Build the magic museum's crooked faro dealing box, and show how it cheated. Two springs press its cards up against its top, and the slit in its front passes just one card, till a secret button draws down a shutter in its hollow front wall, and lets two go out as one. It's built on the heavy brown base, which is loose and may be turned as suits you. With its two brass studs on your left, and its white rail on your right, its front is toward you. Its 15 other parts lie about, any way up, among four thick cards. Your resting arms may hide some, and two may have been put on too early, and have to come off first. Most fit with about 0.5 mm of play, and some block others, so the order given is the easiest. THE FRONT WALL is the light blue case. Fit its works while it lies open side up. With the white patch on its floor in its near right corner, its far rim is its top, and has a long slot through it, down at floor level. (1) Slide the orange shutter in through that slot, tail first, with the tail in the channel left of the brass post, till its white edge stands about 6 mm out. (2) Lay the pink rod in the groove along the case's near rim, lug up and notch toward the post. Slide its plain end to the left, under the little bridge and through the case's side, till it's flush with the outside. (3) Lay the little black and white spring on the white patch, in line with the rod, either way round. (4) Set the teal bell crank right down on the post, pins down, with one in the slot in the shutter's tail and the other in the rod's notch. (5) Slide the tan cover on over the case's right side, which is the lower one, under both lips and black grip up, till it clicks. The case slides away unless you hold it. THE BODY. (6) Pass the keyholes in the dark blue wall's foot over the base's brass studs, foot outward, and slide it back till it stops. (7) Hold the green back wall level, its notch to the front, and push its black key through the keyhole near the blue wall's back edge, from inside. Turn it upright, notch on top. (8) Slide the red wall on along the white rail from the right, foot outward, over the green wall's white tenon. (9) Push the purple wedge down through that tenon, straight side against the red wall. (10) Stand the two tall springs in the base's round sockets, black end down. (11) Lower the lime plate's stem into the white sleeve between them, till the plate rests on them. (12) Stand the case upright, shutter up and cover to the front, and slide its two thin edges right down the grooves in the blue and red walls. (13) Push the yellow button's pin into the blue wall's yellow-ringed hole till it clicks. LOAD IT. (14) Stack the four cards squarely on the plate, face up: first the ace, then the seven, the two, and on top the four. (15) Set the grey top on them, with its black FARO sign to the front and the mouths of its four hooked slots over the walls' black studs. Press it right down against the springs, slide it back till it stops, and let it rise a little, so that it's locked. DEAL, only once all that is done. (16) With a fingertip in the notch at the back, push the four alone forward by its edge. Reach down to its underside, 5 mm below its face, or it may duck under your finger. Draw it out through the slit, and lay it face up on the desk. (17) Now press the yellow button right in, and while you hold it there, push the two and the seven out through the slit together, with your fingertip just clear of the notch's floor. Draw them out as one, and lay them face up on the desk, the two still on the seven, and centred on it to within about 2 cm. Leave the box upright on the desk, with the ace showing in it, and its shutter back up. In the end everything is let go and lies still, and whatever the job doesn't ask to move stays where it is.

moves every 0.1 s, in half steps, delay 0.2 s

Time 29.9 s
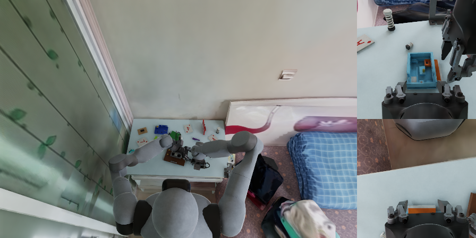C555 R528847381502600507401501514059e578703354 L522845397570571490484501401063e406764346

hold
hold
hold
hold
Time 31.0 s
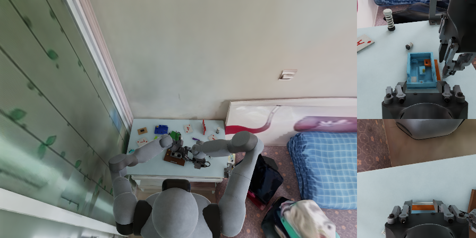C555 R528847383502600507401501514045e579703354 L522845397570571490484501401063e406764346

R500502508
R500500508
R500500510
R502500508
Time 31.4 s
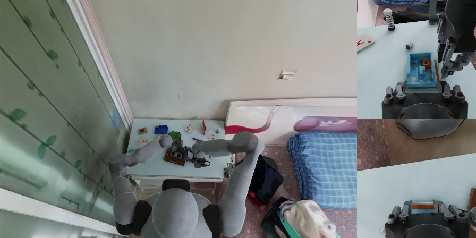C555 R528847384502600507401501514045e580704354 L522845397570571490484502401063e406764346

R502500508
R500500508
R500500508
R501500506
R501500506
R501500506
R501500506
R499500506
R500502508
R500502508
R501500506
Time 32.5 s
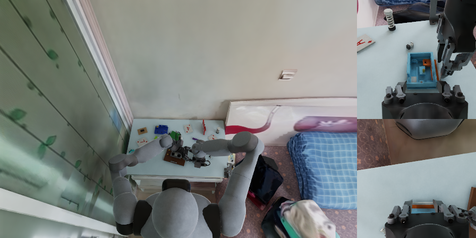C555 R528847384502600507401501514045e579704354 L522845397570571490484502401063e406764346

R501500506 L501500496
R501500504 L501500496
R501500504 L501500496
R501500504 L501500496
R501500504 L501500496
R501500504 L501500496
R499500506 L501500496
R500500508 L501500496
R500500508 L501500496
R499500506 L503500495
R501500506 L503500495
R501500506 L503500495
